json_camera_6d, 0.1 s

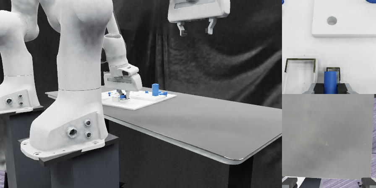R 172 -196 727, 1 98 18, 70 12 -70, 78. L -78 8 1093, 15 91 38, 81 10 -57, 14. Camera 235, 0 -98 -18
{"right": {"position": [0.172, -0.196, 0.727], "rotation": [0.712, -0.128, 0.691, 0.702, 0.122, -0.701], "gripper": 0.078}, "left": {"position": [-0.078, 0.008, 1.093], "rotation": [0.561, -0.393, 0.728, 0.814, 0.104, -0.571], "gripper": 0.014}}

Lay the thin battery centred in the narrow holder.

{"right": {"position": [0.172, -0.196, 0.727], "rotation": [0.712, -0.128, 0.690, 0.702, 0.122, -0.701], "gripper": 0.078}, "left": {"position": [-0.078, 0.003, 1.090], "rotation": [0.565, -0.393, 0.726, 0.812, 0.105, -0.575], "gripper": 0.000}}
